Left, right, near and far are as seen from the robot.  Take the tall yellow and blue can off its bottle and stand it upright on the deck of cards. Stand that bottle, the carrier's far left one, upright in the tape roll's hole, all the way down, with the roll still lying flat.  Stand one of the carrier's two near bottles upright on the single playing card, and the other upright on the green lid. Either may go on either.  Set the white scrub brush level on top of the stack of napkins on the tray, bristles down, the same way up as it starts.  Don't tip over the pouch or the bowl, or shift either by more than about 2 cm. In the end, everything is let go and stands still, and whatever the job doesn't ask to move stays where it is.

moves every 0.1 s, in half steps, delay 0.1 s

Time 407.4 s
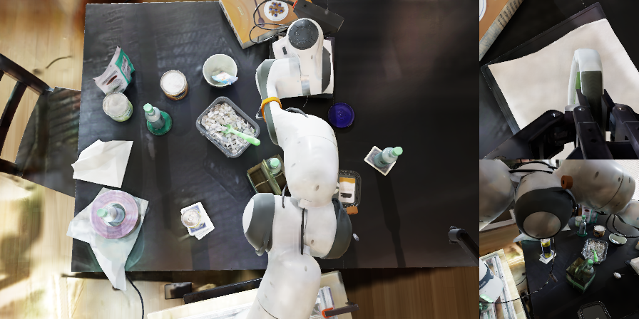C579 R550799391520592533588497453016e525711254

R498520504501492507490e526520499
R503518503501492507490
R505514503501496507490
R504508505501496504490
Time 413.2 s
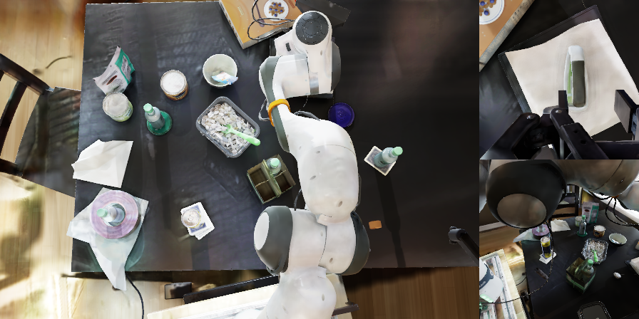C579 R548782386516593533590500457048e530698247

hold
hold
hold
hold
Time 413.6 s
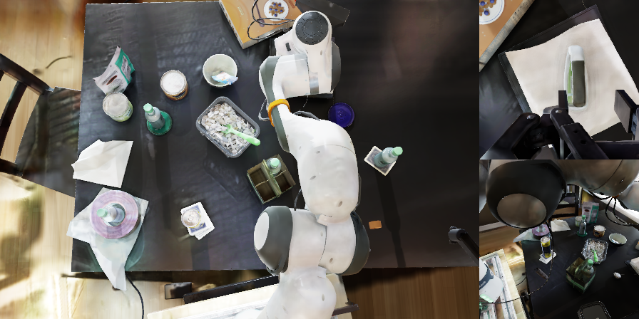C579 R548782386516593533590500457048e530698247

hold
hold
hold
hold
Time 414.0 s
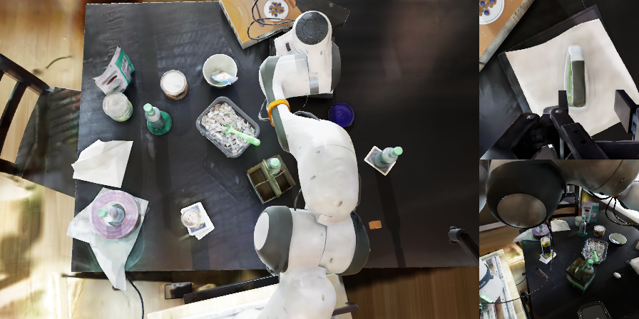C579 R548782386516593533590500457048e530698247

hold
hold
hold
hold
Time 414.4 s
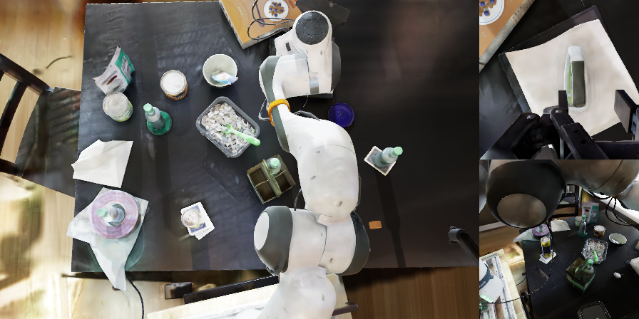C579 R548782386516593533590500457048e530698247

done
